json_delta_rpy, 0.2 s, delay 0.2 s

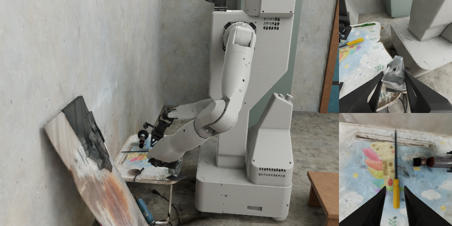R 468 -25 61, 47 7 -88, 13 -99 0, 42. L 302 239 85, -29 -79 -53, -94 34 0, 50. Camera 94 1791 935, 14 -93 -34, -99 -15 0

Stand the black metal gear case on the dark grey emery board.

{"right": {"position": {"x": -0.7, "y": 2.7, "z": -14.7}, "rotation": {"roll": 0.6, "pitch": -0.2, "yaw": 0.1}, "grip": 0.43}, "left": {"position": {"x": 1.8, "y": 3.5, "z": -7.8}, "rotation": {"roll": -0.1, "pitch": 0.1, "yaw": -0.1}, "grip": 0.10}}
